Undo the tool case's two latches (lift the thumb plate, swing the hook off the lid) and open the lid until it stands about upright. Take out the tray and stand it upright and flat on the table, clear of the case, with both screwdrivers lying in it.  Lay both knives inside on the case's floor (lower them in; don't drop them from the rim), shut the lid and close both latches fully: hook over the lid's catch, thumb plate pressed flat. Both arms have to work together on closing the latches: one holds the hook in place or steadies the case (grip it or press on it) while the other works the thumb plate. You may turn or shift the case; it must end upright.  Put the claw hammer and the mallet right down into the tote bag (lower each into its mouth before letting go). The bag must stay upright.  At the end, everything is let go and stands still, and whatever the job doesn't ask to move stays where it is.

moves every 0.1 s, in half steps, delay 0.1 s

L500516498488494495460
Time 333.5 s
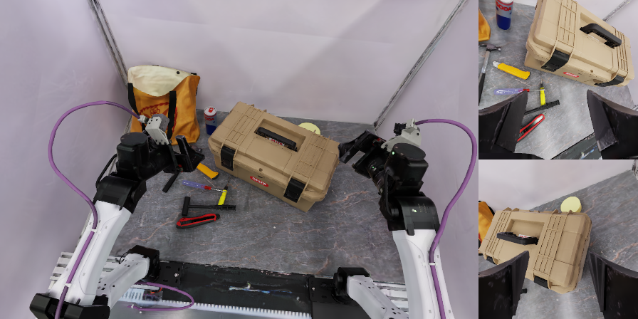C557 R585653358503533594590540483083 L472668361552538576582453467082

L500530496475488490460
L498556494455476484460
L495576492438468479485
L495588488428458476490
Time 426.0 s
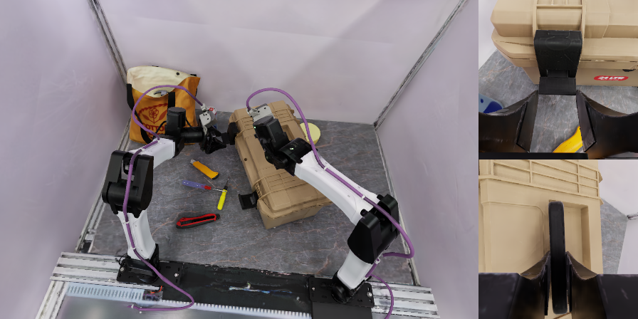C557 R536684386506557582587457523018 L494705403592523532532501405050

R500508500 L506540502506502471500
R500506500 L506544504504502476500
R500506500 L506544504502502480500
R500508500 L508546501503500482500
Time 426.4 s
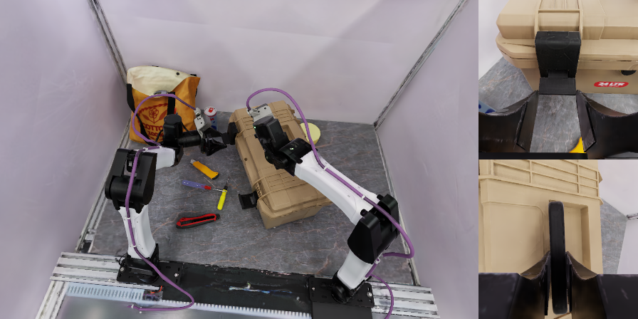C557 R536684386507556582587456522018 L494706404595510531531500405050

R498506498 L508550501501500482500
R498506498 L508548499499498488500
R498506498 L506546500497498492500
R496506496 L504544498
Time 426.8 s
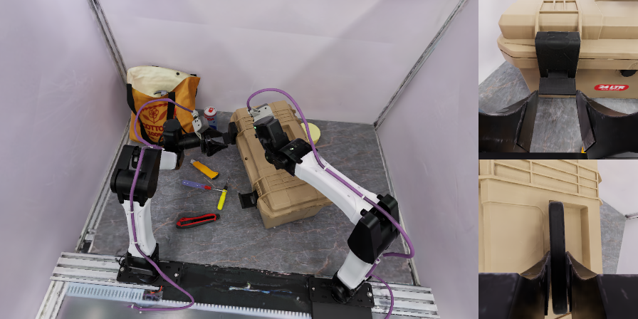C557 R537684386508556583587456522018 L495707404595503530530500405050

R496506496 L504544496
R496506496 L504544496
R496506496 L504544496
R496506496 L504544498
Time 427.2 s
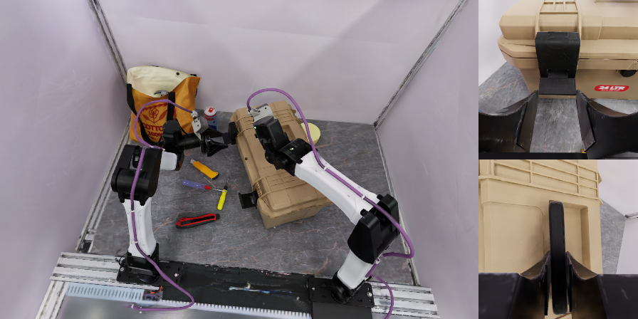C557 R537684386508556583587456522018 L495707404595501530530500405050

R496506496 L504542498494498502500
R496506496 L504540498494498502500
R496506496 L504534496492498503500
R496506496 L502522496494498502500
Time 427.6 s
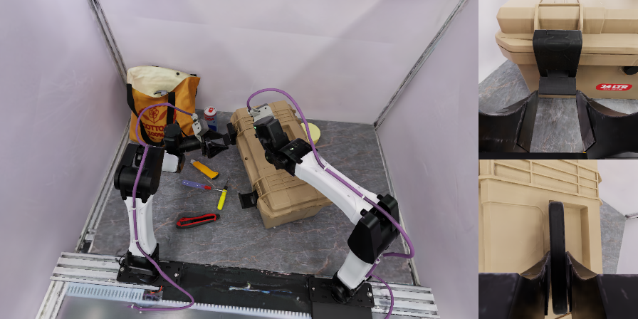C557 R537684386508556583587456522018 L496711405595500531531500405050

R496506496 L500514496494500502500
R496506496 L498510494
R496506496 L498510494494502502500
R496506496 L498508494
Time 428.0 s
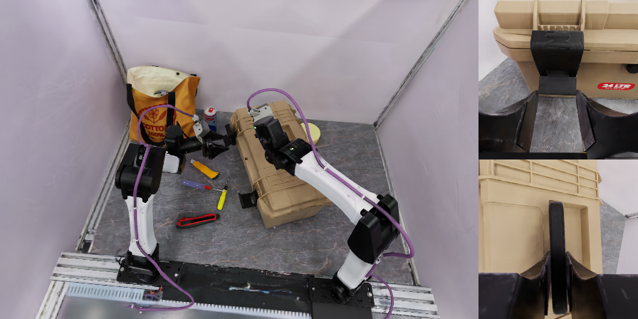C557 R537684386508556583587456522018 L496711405595501532532501405050

R496506496 L498508494
R496506496 L498504494
R496506496 L498504494
R496506496 L498504494
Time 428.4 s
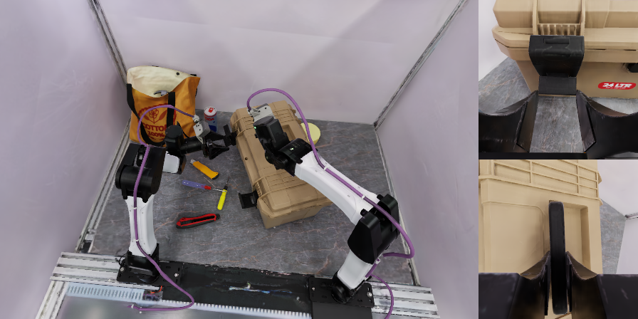C557 R537684386508556583587456522018 L496712405595501532532501405050

R496506496 L498502494
R496506496 L496502494
R496506496 L496502494
R496506496 L496502494
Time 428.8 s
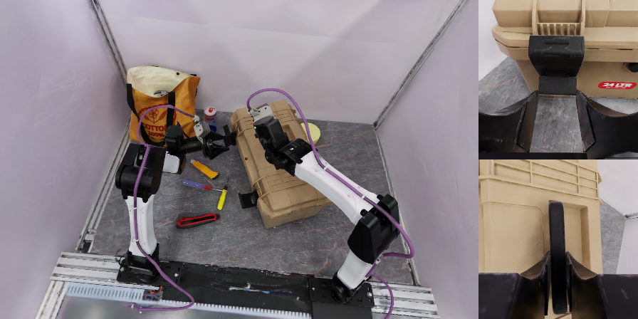C557 R537684386508556583587456522018 L496712405595501532532501405050

R496506496 L496502494
R496506496 L496502494
R496506496 L496502494
R502496500493494509490 L496502494
R508484501489490515490 L496502494
R514472503486490525490 L496502494
R520460504487490533490 L496502494
R531446508487492539490 L496502494
R541432509489492543490 L496502494
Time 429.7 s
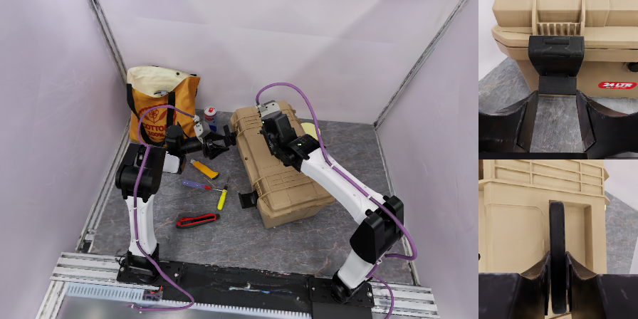C557 R538683387497562578593473525018 L496712405595501532532501405050

R553416514490492549490 L496502494
R568402517494494553490 L496502494
R582388520498498556490 L496500494
R596378524504502556490 L494500496
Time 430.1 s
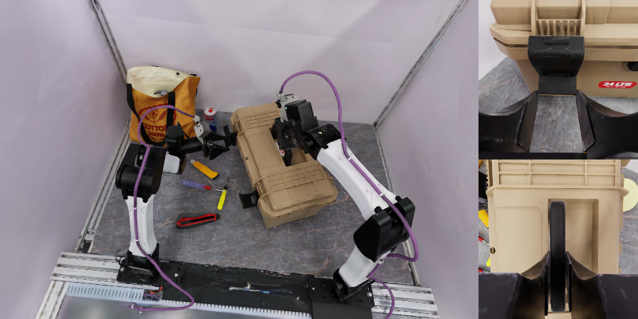C557 R541682387478569569596503528017 L496712404595502532532501405050

R609376528507506558490 L492498499
R621380533509508558490 L492496499
R629394534508512556490 L492498499
R633410536506512554490 L494496498
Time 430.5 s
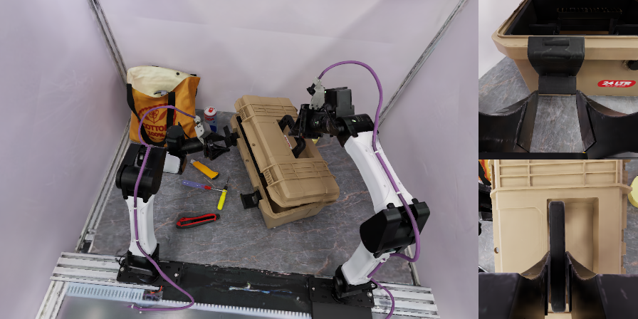C557 R552670391450560563586546524018 L497713404595502531531501405050

R631438536502512552490 L494496498
R621462533498508552490 L496496498
R609482528494506551490 L496496498
R598496524492506549490 L496496498
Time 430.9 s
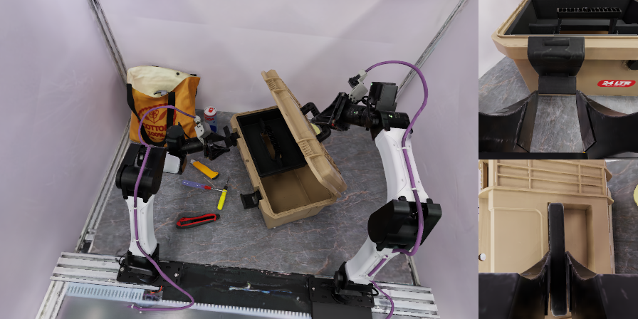C557 R570663396437543565567572518018 L497713404595502531531501405050

R584508519490504547490 L496496498
R570516517488502547490 L496496498
R553518510487500543490 L496496498
R541520505487496541490 L496496498
